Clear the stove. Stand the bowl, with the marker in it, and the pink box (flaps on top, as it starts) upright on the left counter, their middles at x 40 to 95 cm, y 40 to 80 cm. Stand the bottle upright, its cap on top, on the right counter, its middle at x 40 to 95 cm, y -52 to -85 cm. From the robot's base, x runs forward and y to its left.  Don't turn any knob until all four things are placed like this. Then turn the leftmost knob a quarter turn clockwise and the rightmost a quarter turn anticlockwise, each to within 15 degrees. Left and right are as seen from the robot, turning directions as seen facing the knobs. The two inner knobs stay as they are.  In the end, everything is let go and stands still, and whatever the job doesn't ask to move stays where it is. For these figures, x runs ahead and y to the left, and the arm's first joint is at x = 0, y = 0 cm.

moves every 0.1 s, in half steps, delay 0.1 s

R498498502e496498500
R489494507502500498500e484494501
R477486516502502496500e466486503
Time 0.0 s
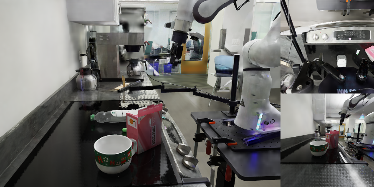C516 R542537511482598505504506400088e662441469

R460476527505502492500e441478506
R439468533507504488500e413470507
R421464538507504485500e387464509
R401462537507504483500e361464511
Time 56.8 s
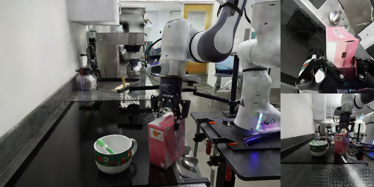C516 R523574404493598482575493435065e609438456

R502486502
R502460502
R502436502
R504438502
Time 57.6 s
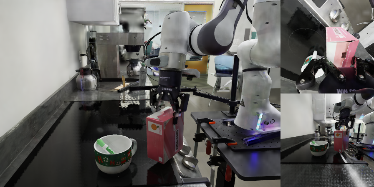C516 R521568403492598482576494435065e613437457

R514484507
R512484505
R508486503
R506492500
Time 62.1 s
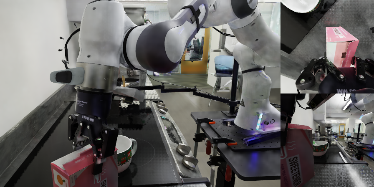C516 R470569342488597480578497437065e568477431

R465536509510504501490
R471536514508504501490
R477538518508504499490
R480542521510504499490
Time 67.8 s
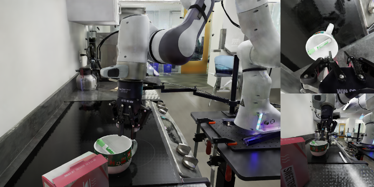C516 R490573388493599487589500455040e583451452

R518482503494494502500
R514480499494494502500
R510478495494496502500
R509478493494496502500
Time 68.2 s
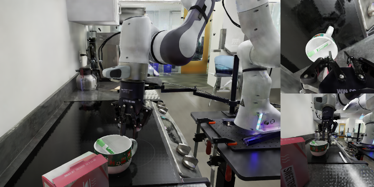C516 R491574389494599487590500456040e583450453

R509478491494496502500
R509478491494496502500
R508480495496496502500
R506486498
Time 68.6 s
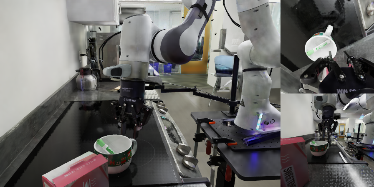C516 R492572388493599485590499457040e584450453

R504494500
hold
hold
R498504498
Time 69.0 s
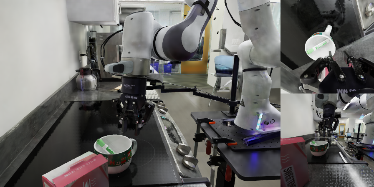C516 R493571389493599485590500457040e586449453

R496502498
R496502498
R496502498
R496502498
R496502498
R496502498
R496502498
R495530492
R495560488
R493588483
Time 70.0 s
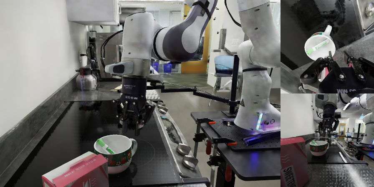C516 R493572388493598484590499457040e584450453

R491602481
R491582487
R489562489
R485544491
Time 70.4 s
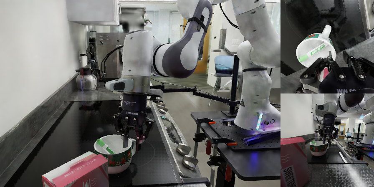C516 R494585386495598482591498458040e578454452

R485528493
R484522495
R486516497
R488512497
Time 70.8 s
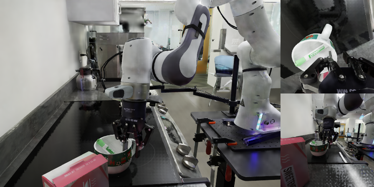C516 R493588386494598482591498458040e576456451

R488508499
R490508499
R490508499
R490508499
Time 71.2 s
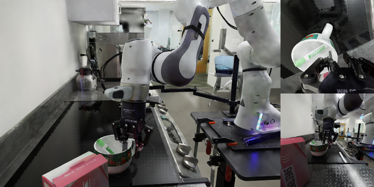C516 R493588386494598483591498458040e576457451

R492508497504502500460
R494506498502502500460
R496504500500500500463
R498502502500500500474
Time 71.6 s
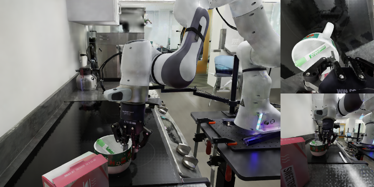C516 R492590385493598484590499457016e575458450

R500500502500500500484
R502500502500500500494
R506494502500500498495
R506486502500500498495
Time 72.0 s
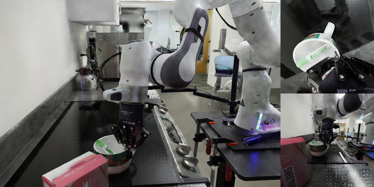C516 R491589385493598484590500457005e575458450

R506460502
R506436502
R506436502
R506438502
R508448503
R510458503
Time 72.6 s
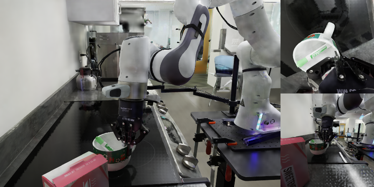C516 R491585385493599485590500457005e576456450

R508468503
R508480503
R508492503
R508502503
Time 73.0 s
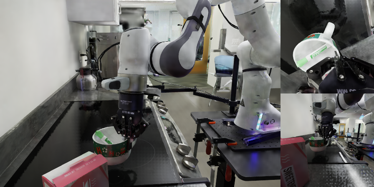C516 R491581385493599484590499456005e578455451

R506506502
R502506502
hold
R494500498
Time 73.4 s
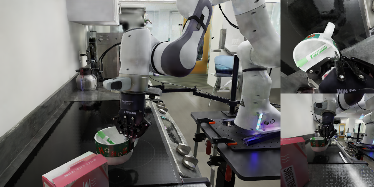C516 R492582386494599485590498457005e579454451

R494500498
R494500496
R494500496
R494500496
R494500496
R496500498
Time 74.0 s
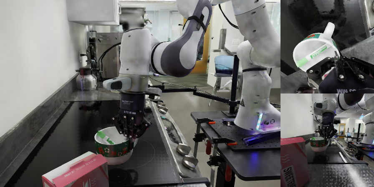C516 R492581386494599484590499457005e579454451

R496500498
hold
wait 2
R517500489502484500495
R534500480504468500495
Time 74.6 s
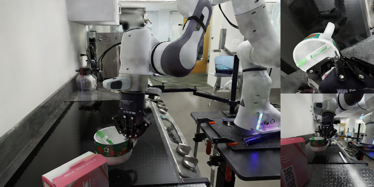C516 R492581385494599484591499458005e579454451

R548500474506456500495
R558502474506448500495
R564502481508444499495
R563500489510444499495
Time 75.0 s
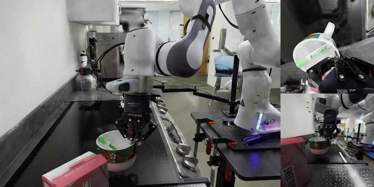C516 R498582378497598482598500481005e579454451

R563496493512442499495
R561494495512442499495
R561494495510442501495
R561494495510442501495
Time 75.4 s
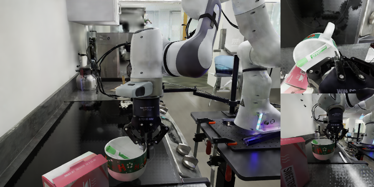C516 R507582374502599484600500509005e580453451

R560494497508442501495
R560494497508442499495
R558494496508442499495
R556494496508442501495
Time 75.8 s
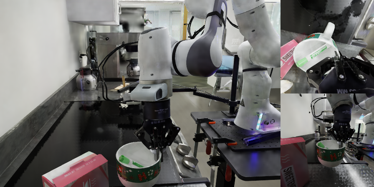C516 R515582370506599486593500537005e581453451

R557496494506442500495
R557498492506442500495
R555498492504442500495
R553500492504442500495
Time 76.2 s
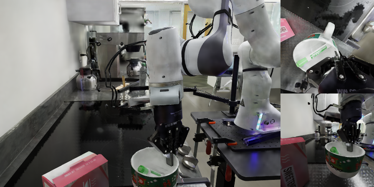C516 R524582366510599488578500562005e581452450

R551506492502442498495
R549512492502444498495
R534512497502458498495
R522522498502464498495
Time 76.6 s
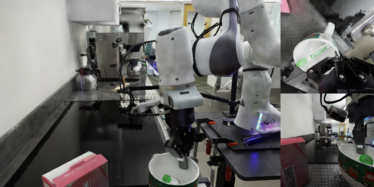C516 R532583363513599490559500581005e581453450

R514526501502468498495
R510530501500472498495
R508530499500476496495
R504526498500484498495
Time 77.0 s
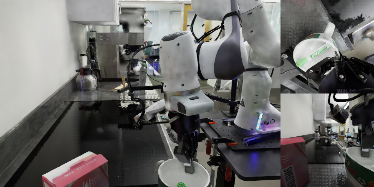C516 R535586363515599492547500588005e580454450

R498524498500490498495
R494522498502494500495
R490522495
R488520495
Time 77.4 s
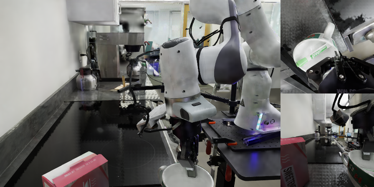C516 R536589364516598493543499590005e578455450

R486514493
R485510493
R485508493
R485506493
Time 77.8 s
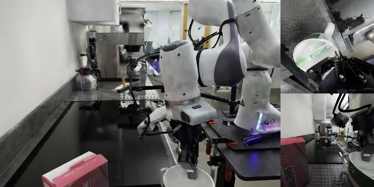C516 R536590364517598493543499590005e577456450

R485506493
R486506493
R492506493
R496504496
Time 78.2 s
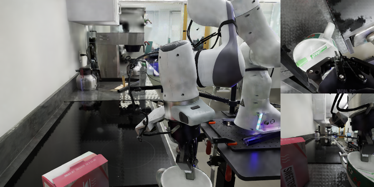C516 R534590363516598493542499591005e576457450

hold
hold
hold
hold
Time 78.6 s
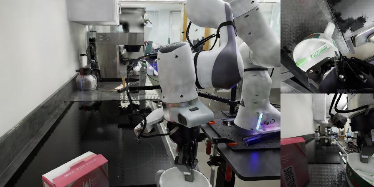C516 R534591363516598493543499590005e575458449

hold
R502498504
R500498504
R500498504
R500498504
R500498504
R502498504500500500529
R502498504500500500529
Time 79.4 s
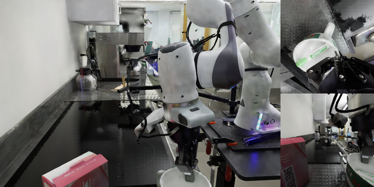C516 R534591362516598493543499590008e575458449

R502498504500500500527
R504502504500500498516
R503478508500500498507
R499452510
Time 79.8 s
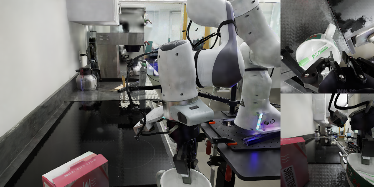C516 R533590362515599493543500590034e577456450

R501428518
R504410526
R521422546
R535442565500496494500
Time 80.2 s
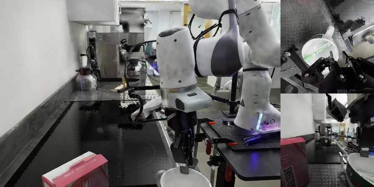C516 R531579363514599492544501590034e581452452

R542490575502488506500
R540528579501480516500
R537554573500474528500
R531566571501468536500
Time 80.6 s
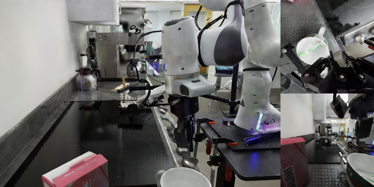C516 R534579372508599493539503592034e588447455

R532560575503466540500
R536550577503466542500
R544538578505468542500
R548528580507470543500
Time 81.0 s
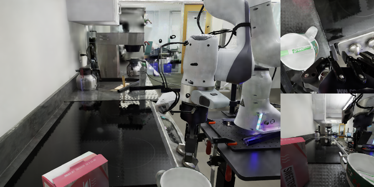C516 R537589383488599495520507598034e593444454

R549518572507472539500
R542508553504480530500
R539506547504482526500
R529504534502486520500
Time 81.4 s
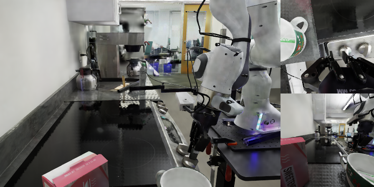C516 R543592393471596497506505600034e598442452

R531512542504484524500
R531518546506482525500
R529518544506484523500
R513524535507490519500
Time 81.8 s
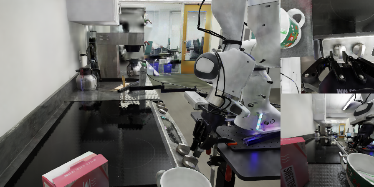C516 R547594399460592496495503600034e600441452

R498526520505496514500
R489528511505498510500
R490534505504498506500
R492536501
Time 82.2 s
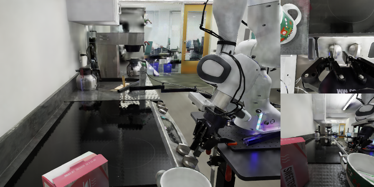C516 R546596402454589497493500600034e600442451

R494532498
R490532493
R489532491
R487534491
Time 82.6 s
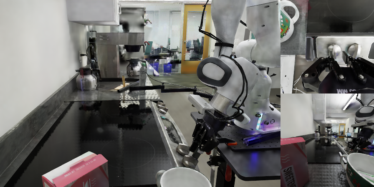C516 R546599403454589497492500600034e597443451

R487534491
R490530493
R492526493
R494522494
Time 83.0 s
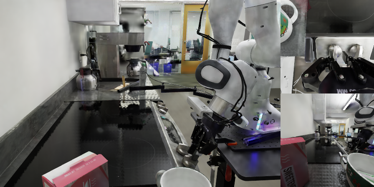C516 R545601403454589497492500600034e595444450

R494518494
R494516494
R494516496
R496516496
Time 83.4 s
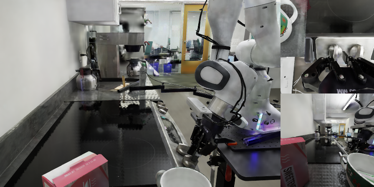C516 R544601402454589497492500600034e594445450

R498512496
R500508496
hold
hold
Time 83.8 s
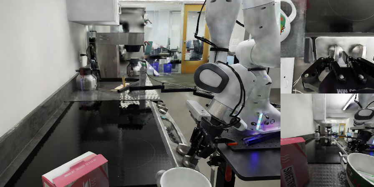C516 R544603402455589497493500600034e592446449

R500496500
R502494500
R502494500
R502494500
R502494500
R500494502
R500496502
R500496504
R502498504500500502466
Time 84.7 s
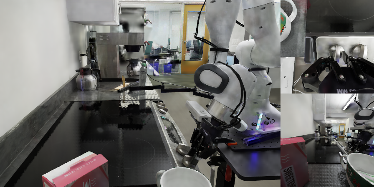C516 R544603401455589497492500600034e591446449

R506500504500500502466
R506500504500500502469
R506500506502500500480
R506500504500500500486
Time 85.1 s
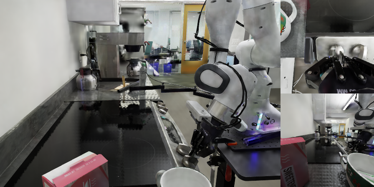C516 R544603402454589497493500600014e591446449

R506500504502500500486
R506500504480540498486
R506500504458582497490
R506500504440616495490
R506500502434626493490
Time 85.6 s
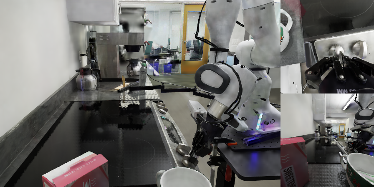C516 R544603402453588497522515596014e591446450

R506500502448596494490
R506500502446600494490
R506500502440612493490
R506500502438616493490
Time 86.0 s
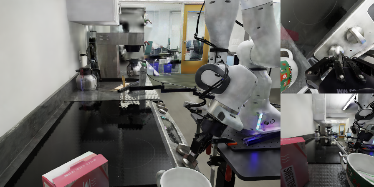C516 R544604402454589497569538562014e590446451

R506500502440614493490
R504500502454584497490
R504500502470558498490
R504500502482532499490
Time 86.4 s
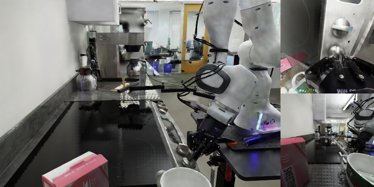C516 R544604402454589497588546512014e589447453

R504500502490518497490
R504500502494510498490
R504500502496506498490
R504500502498504500520
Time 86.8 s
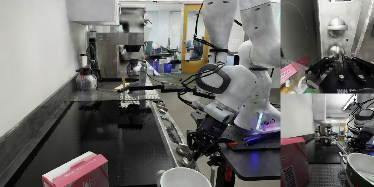C516 R544604402454589496589546503014e589447453

R504498502498502500520
R504498502498502500520
R502498502500500500510
R510480503
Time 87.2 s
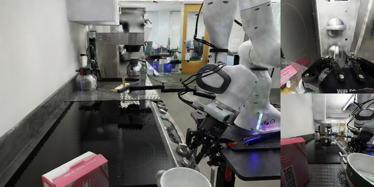C516 R545604402454589496589546502034e590446453

R518460503
R528442502
R534430503
R536422505
